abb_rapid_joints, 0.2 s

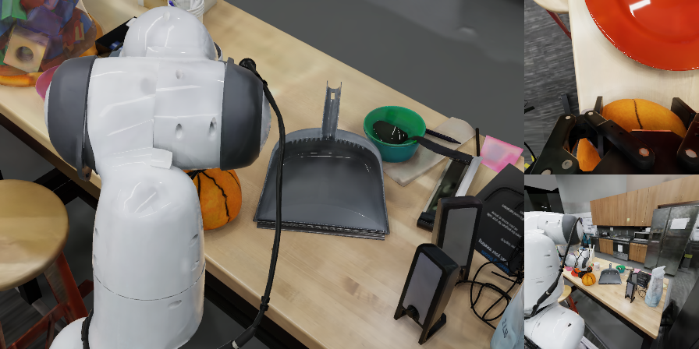R joints 6 10 27 -135 11 156 127, 455 327 37, 7 24 -97, 97 -24 1, 88. Camera -300 -348 1045, 59 39 -71, 55 -83 0
MoveAbsJ [6.5,10.3,27.2,-135.0,11.0,155.8,127.0], vmax, fine, tool0;
g_MoveTo 87.8;

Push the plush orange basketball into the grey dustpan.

MoveAbsJ [3.5,2.3,29.3,-142.6,17.9,152.4,113.6], vmax, fine, tool0;
